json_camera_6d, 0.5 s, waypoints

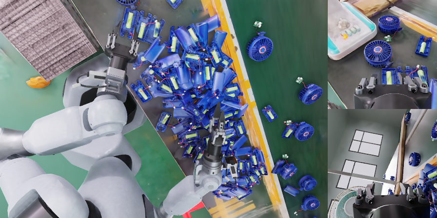R 180 1 664, 3 -89 -45, 4 -45 89, 60. L -111 -251 637, 11 -92 39, 94 22 26, 45. Camera 753, 16 46 -87
{"right": {"position": [0.180, 0.001, 0.664], "rotation": [0.999, 0.043, -0.026, 0.043, -0.449, 0.892], "gripper": 0.060}, "left": {"position": [-0.111, -0.251, 0.637], "rotation": [0.320, -0.335, -0.886, 0.941, 0.220, 0.256], "gripper": 0.045}}

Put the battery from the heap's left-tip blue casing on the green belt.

{"right": {"position": [0.174, -0.012, 0.662], "rotation": [0.999, -0.028, 0.044, -0.053, -0.466, 0.883], "gripper": 0.060}, "left": {"position": [-0.117, -0.255, 0.658], "rotation": [0.331, -0.341, -0.880, 0.938, 0.219, 0.267], "gripper": 0.044}}
